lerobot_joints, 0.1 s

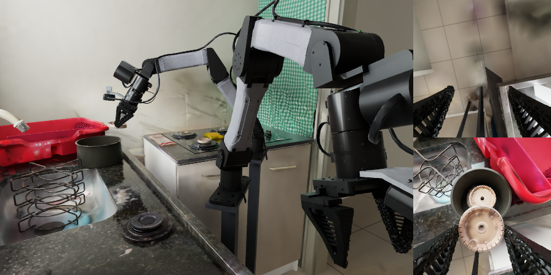R joints 26 124 115 -48 -4 -6, 489 50 154, 44 29 -85, 55 -84 0, 72. L joints 126 115 101 -57 0 -1, -274 573 137, -19 26 -95, 80 60 0, 94. Camera -186 922 348, 33 -91 -23, -94 -34 0
{"right_j1.pos": 25.8, "right_j2.pos": 124.4, "right_j3.pos": 114.7, "right_j4.pos": -48.2, "right_j5.pos": -3.9, "right_j6.pos": -6.5, "right_grip.pos": 77, "left_j1.pos": 125.9, "left_j2.pos": 114.9, "left_j3.pos": 101.4, "left_j4.pos": -57.3, "left_j5.pos": -0.1, "left_j6.pos": -0.9, "left_grip.pos": 100}

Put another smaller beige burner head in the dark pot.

{"right_j1.pos": 26.2, "right_j2.pos": 133.8, "right_j3.pos": 127.3, "right_j4.pos": -49.0, "right_j5.pos": -3.9, "right_j6.pos": -5.9, "right_grip.pos": 61, "left_j1.pos": 125.9, "left_j2.pos": 114.9, "left_j3.pos": 101.4, "left_j4.pos": -57.3, "left_j5.pos": -0.1, "left_j6.pos": -0.9, "left_grip.pos": 100}
